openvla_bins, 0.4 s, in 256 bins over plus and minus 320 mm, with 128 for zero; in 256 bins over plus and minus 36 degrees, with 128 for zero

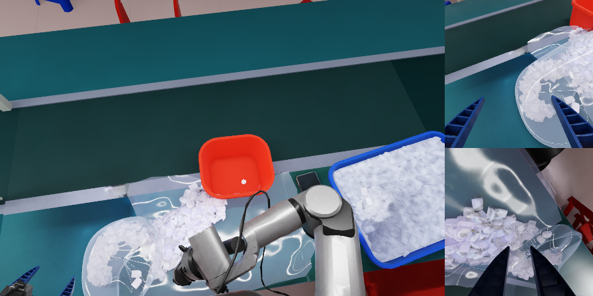R -119 352 907, -33 41 85, -55 65 -53, 30. L -465 355 837, 18 -48 86, 97 24 -7, 102. Camera 1115, 0 -43 -90

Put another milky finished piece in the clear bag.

207 116 173 104 242 240 73 128 128 128 128 128 128 255
